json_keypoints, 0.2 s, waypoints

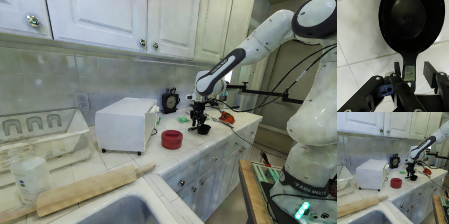R 428 -270 62, 2 2 -100, -71 71 0, 40. Camera 362 535 399, 29 -91 -31, -94 -32 6
{"arm": {"points": [425.6, -271.9, 181.6, 449.2, -291.2, 61.7, 406.7, -248.5, 61.6]}}

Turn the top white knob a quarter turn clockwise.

{"arm": {"points": [426.8, -273.5, 181.4, 450.7, -292.3, 61.5, 408.5, -249.5, 61.5]}}
